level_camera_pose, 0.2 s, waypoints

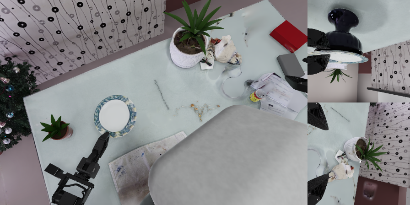R 451 496 282, -52 59 62, 77 0 64, 92. L -190 706 89, 33 30 90, 10 -96 28, 10. Camera 858, 0 95 31, 100 0 0
R613624320448559562577500564092 L452677272533530590510404528010

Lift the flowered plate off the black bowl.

L452677273533529590510404528000
